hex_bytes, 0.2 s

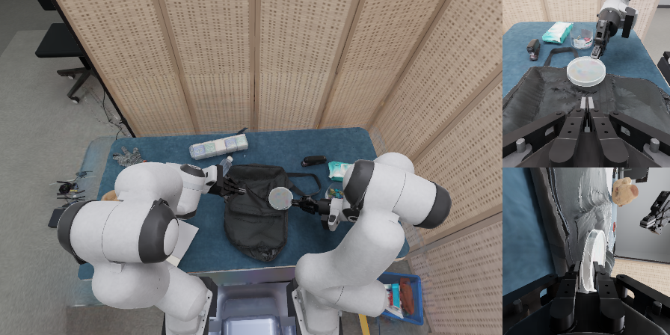R 194 1077 455, -89 35 30, -33 -94 12, 15. L -43 992 472, 82 57 4, 5 0 -100, 1. Camera 1160, 0 86 51, 100 0 0

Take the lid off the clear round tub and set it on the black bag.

7FB7E4806800800800FE9801805806800800800FEA
